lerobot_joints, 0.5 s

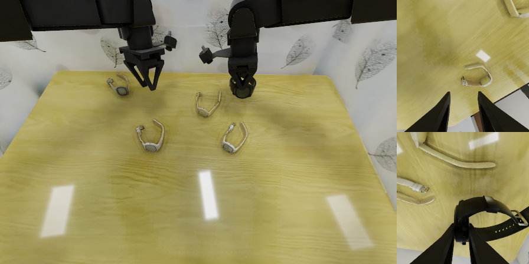R joints -92 17 118 -71 -98 29 78, 582 -97 87, -19 -17 -97, 97 -18 -16, 18. L joints 89 -29 -109 76 111 0 -87, 569 160 101, -40 -2 -92, -61 -74 28, 36. Torso joints 120. Base. Camera 219 24 443, 51 1 -86, 0 -100 -1
{"right_j1.pos": -92.3, "right_j2.pos": 16.7, "right_j3.pos": 117.8, "right_j4.pos": -71.0, "right_j5.pos": -98.3, "right_j6.pos": 29.2, "right_j7.pos": 78.2, "right_grip.pos": 18, "left_j1.pos": 88.9, "left_j2.pos": -29.3, "left_j3.pos": -109.3, "left_j4.pos": 75.8, "left_j5.pos": 111.5, "left_j6.pos": 0.3, "left_j7.pos": -86.9, "left_grip.pos": 36, "t1.pos": 120.0, "forward.pos": 0.0, "left.pos": 0.0, "turn_left.pos": 0.0}

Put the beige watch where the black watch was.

{"right_j1.pos": -92.7, "right_j2.pos": 17.0, "right_j3.pos": 117.8, "right_j4.pos": -71.4, "right_j5.pos": -98.3, "right_j6.pos": 29.2, "right_j7.pos": 78.2, "right_grip.pos": 0, "left_j1.pos": 88.9, "left_j2.pos": -29.3, "left_j3.pos": -109.3, "left_j4.pos": 75.8, "left_j5.pos": 111.5, "left_j6.pos": 0.3, "left_j7.pos": -86.9, "left_grip.pos": 36, "t1.pos": 120.0, "forward.pos": -0.1, "left.pos": 0.1, "turn_left.pos": 0.0}
